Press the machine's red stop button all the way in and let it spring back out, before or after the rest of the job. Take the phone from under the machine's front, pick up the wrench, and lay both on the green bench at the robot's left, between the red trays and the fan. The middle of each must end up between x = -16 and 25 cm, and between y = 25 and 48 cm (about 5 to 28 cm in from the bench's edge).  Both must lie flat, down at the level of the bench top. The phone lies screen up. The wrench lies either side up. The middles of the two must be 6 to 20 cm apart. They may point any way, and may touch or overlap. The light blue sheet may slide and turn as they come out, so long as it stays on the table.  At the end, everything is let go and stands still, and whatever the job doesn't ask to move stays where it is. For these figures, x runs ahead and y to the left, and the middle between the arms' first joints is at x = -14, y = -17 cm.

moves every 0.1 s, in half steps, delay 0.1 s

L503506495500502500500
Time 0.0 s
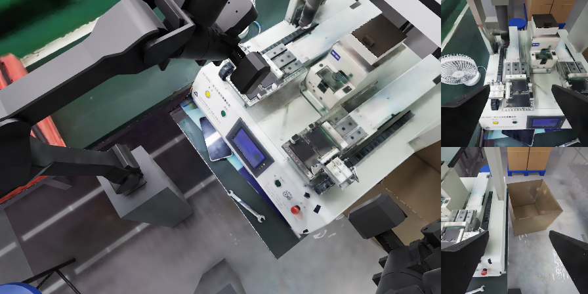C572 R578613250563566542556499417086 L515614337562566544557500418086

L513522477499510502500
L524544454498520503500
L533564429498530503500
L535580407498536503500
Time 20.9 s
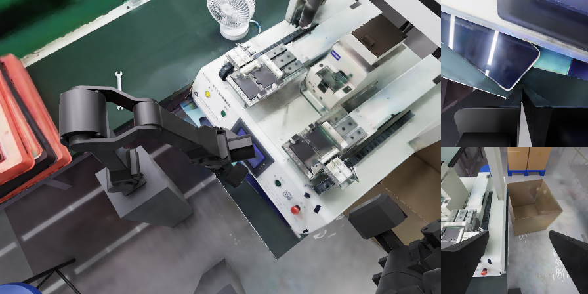C572 R578613250563566542556499417086 L497699301507599515582503443000

L477502517500480500500
L477500517500480500500
L478500518500486500500
L488488509500494500500
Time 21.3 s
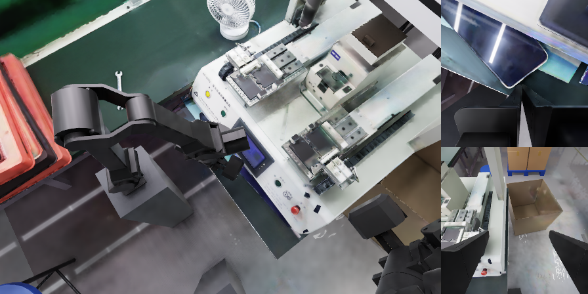C572 R578613250563566542556499417086 L493699304506599515588502452000

L496478502
L501480498
L512488500507506495500
L518492501517510491500
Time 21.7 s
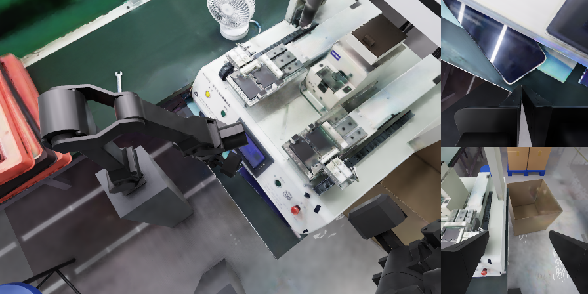C572 R578613250563566542556499417086 L493696305507598517588502453000

L517494503517512491500
L515494502514510492500
L514494503514510492500
L515494502514510492500
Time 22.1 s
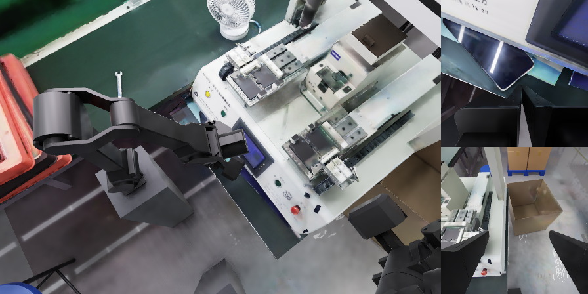C572 R578613250563566542556499417086 L496695306514596526585502447000

L513496501511508493500
L511496501508508493500
L509496500508508493500
L509496500507506495500
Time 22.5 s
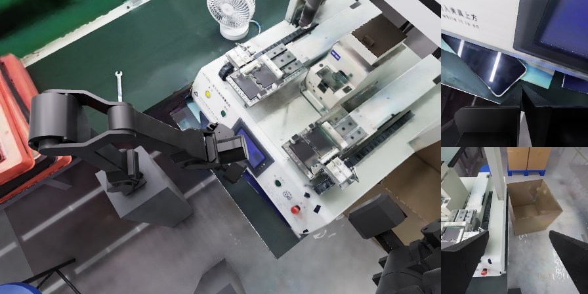C572 R578613250563566542556499417086 L499694306521592532581502441000

L508498502507506495500
L508498502507506495500
L506498501507506495500
L509496500507506495500
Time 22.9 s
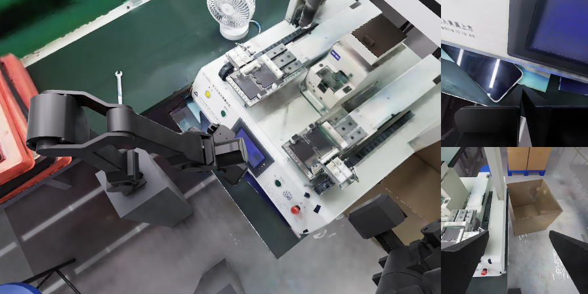C572 R578613250563566542556499417086 L501694307525590535579502439000

L509496500507506495500
L509498500506506494500
L507498500506506494500
L507498500507506495500
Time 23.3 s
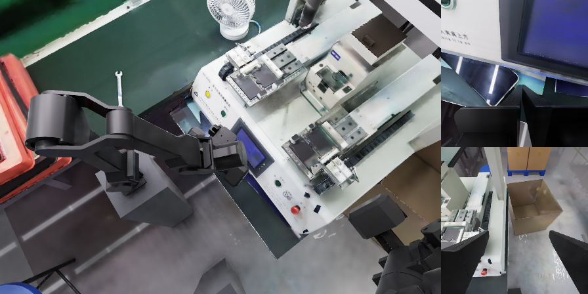C572 R578613250563566542556499417086 L503693307530587538577502436000

L509496500508506493500
L506498501505504496500
hold
hold
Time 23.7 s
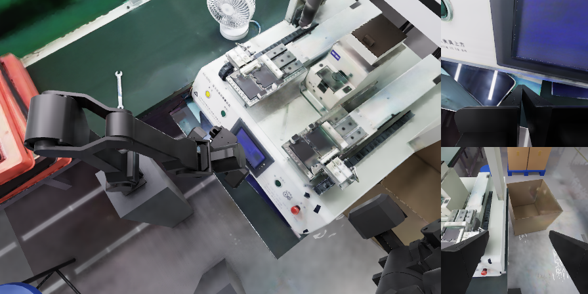C572 R578613250563566542556499417086 L504692307535585541574502433000

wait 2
L504510505
L506520510
L507526511
L507522508
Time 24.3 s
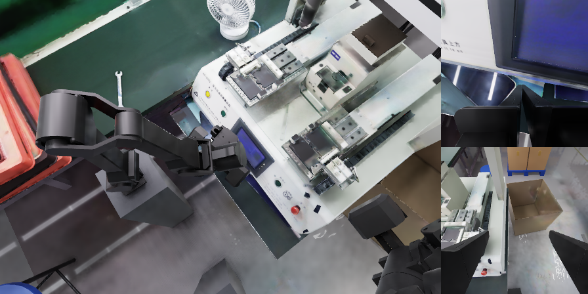C572 R578613250563566542556499417086 L505695308535585541574502433000

L505516507
L504514505
L502512504
L503508502
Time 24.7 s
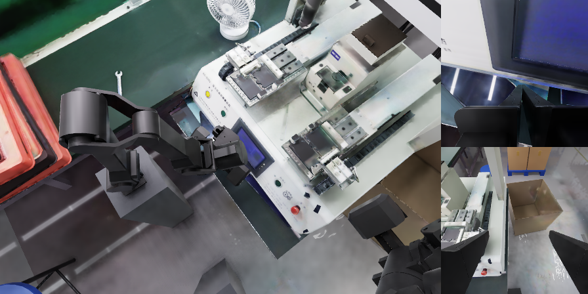C572 R578613250563566542556499417086 L506698310534585541574502433000

L492504507500494500500
L480502511499486502500
L471502514494486506500
L471502511488488509500
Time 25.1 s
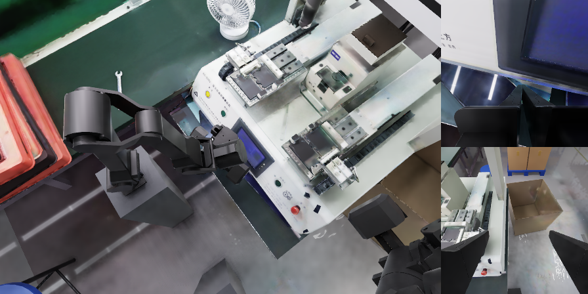C572 R578613250563566542556499417086 L503699311531586542579502438000

L470502508487490511500
L470502504487490511500
L469502501488488509500
L469502501489484507500
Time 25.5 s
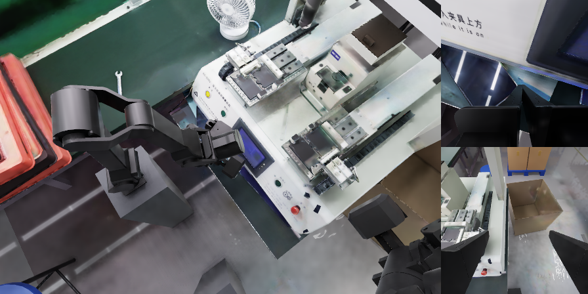C572 R578613250563566542556499417086 L498699312523590536582502443000

L468502503494474503500
L468502503497468501500
L481488501500480500500
L496476500499494502500
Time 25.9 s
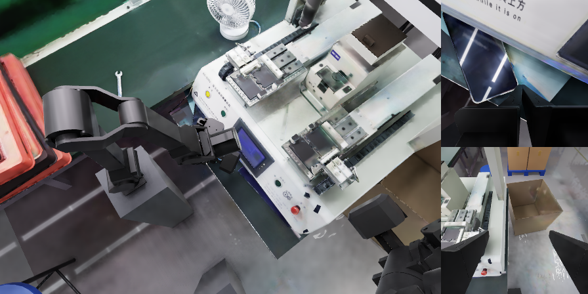C572 R578613250563566542556499417086 L493699312515592536591502458000

L502480501
L493488508503498499540
L486492513505494499540
L482494515506494497540
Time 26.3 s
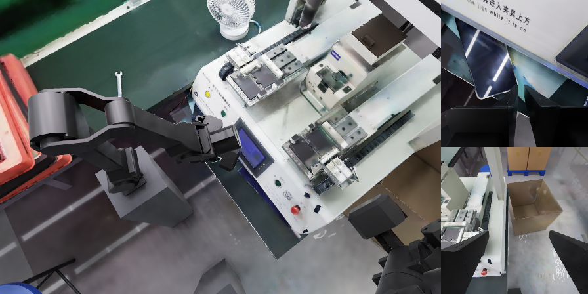C572 R578613250563566542556499417086 L492695313514592537591502460019

L485494514504494498540
L486494513504496498539
L489496512505496499528
L490496510505496499506
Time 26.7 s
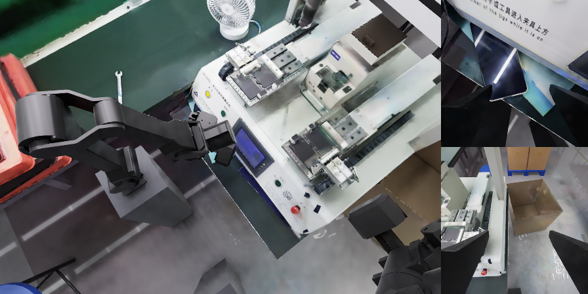C572 R578613250563566542556499417086 L489694316514590540593502463084

L491496508
L491496508503496499500
L491498508
L494498506503496499500
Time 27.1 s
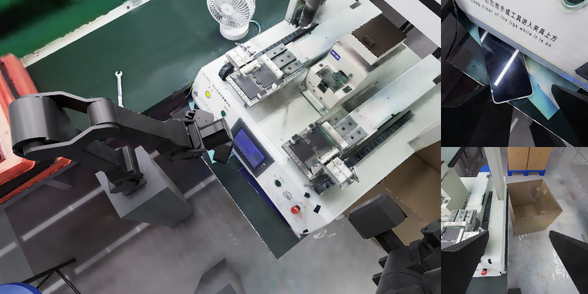C572 R578613250563566542556499417086 L488693318514589543594502465085

L493498505
L493498505503498499500
L492498507
L492498507503498499500
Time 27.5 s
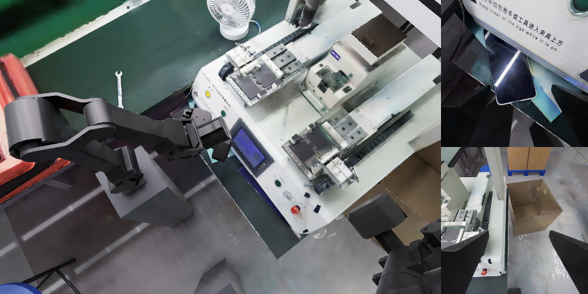C572 R578613250563566542556499417086 L487693319514589545594502467085

L493498505503496499500
L493498505
L492498507
L492498507503498499500
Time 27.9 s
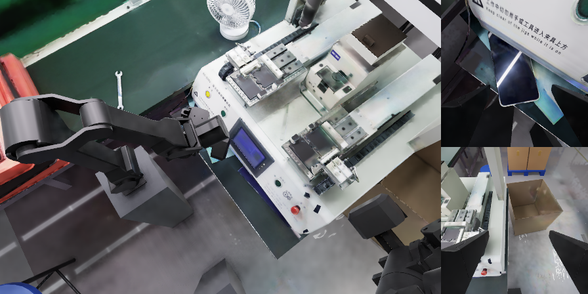C572 R578613250563566542556499417086 L486692320513588546595502468085

L493498505
L494498503503498499500
L498498503
hold
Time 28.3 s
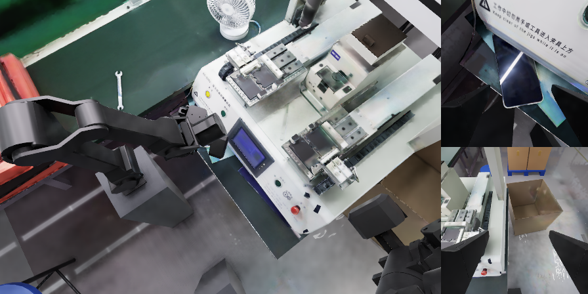C572 R578613250563566542556499417086 L484692321513587548595502469085

hold
hold
L500506504
L502510508
L501512510
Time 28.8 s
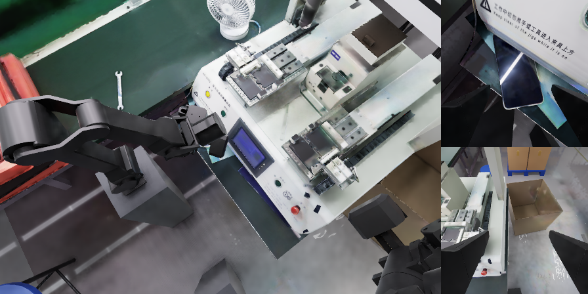C572 R578613250563566542556499417086 L485692322513587548595502470085

L503512511
L501518505
L502522501
L498522499
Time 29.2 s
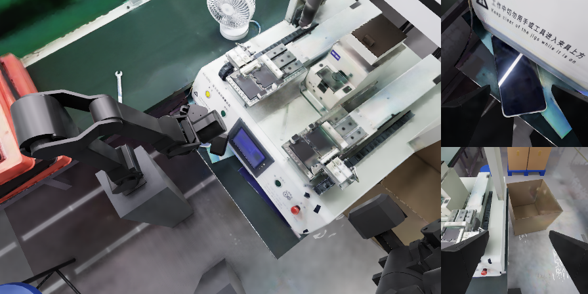C572 R578613250563566542556499417086 L485695324513587548595502470085

L500518500
L500514500
L498510499
L498506499499502502469
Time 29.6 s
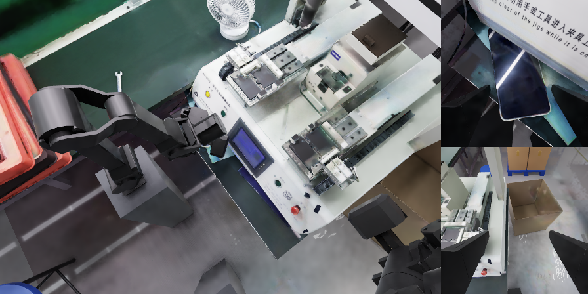C572 R578613250563566542556499417086 L485698324513587548595502470085

L498502499499502502469
L500500500500500500482
L500502500500500500487
L500500500500500500487
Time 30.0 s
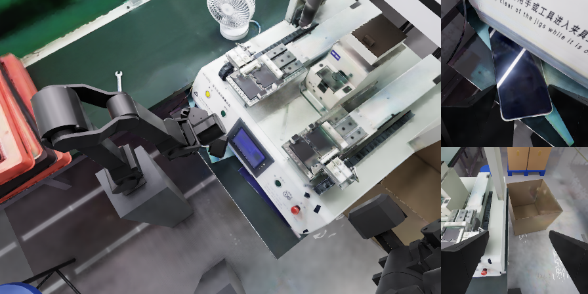C572 R578613250563566542556499417086 L485699324513587548595502469068

L500500500500500500487
L489498491497492501490
L481494485497486501490
L479492481497482501490
L480490482496482500490
L479488484493482500490
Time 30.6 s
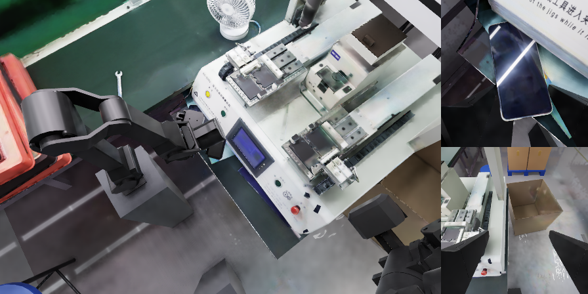C572 R578613250563566542556499417086 L481698320508588547597503478068

L479490484490484501490
L482490483490484501490
L483490486493486500490
L485490487494488499490
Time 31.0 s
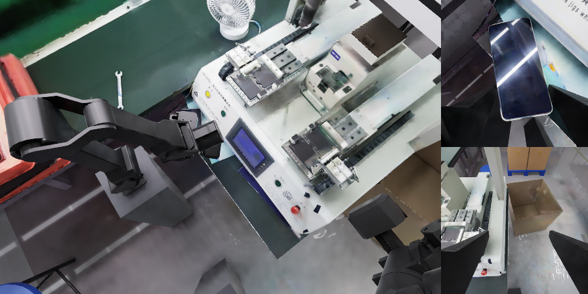C572 R578613250563566542556499417086 L477696317502591542599503489068

L488492489494490499490
L488486489493490500490
L487480490496490500490
L485478489496492500490
